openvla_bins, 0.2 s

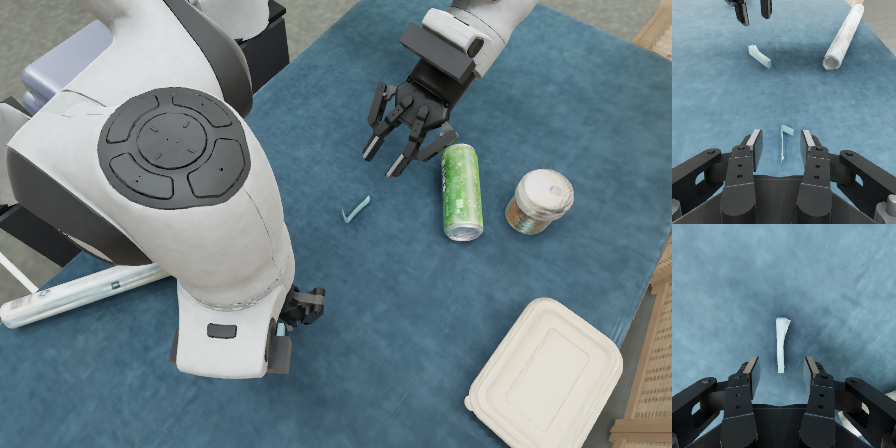R -78 109 502, 0 45 89, -100 -6 3, 40. L 69 -94 611, -55 78 29, -72 -62 31, 35. Camera 599, 0 -45 -89

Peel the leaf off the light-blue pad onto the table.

127 128 128 128 128 128 119 128 128 128 128 128 128 105
